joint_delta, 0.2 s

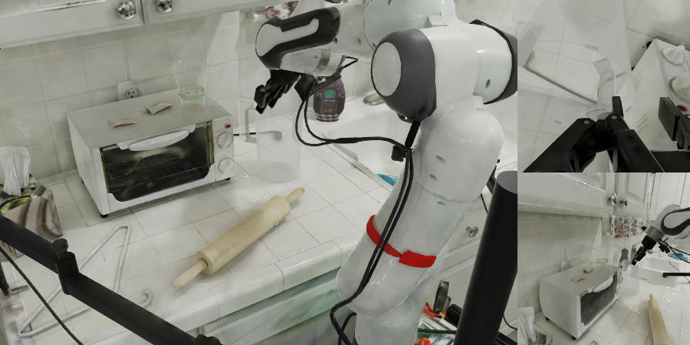R joints 4 -15 -29 -131 10 143 -39, 540 -218 228, 48 2 -87, -11 99 -4, 40. Camera -347 642 823, 61 -58 -54, -69 -73 0

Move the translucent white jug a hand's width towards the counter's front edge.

R511522490487530540472501
